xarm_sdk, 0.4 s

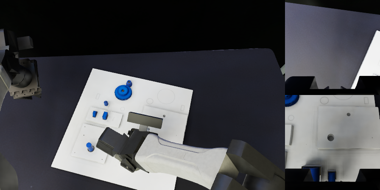R 228 -11 30, 47 -20 -86, -33 -94 3, 26. L 411 295 137, 41 5 -91, 11 -99 0, 24. Camera 2 10 820, 49 -5 -87, -9 -100 0
right.set_servo_cartesian([227.8, -10.8, 29.8, 177.8, -30.6, -18.3])
right.set_gripper_position(294)
left.set_servo_cartesian([411.3, 295.0, 136.8, 179.9, -24.6, 6.6])
left.set_gripper_position(273)

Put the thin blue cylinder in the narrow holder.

right.set_servo_cartesian([216.0, -31.9, 87.3, 178.9, -30.3, -19.0])
right.set_gripper_position(289)
left.set_servo_cartesian([411.2, 295.0, 136.6, 179.9, -24.6, 6.6])
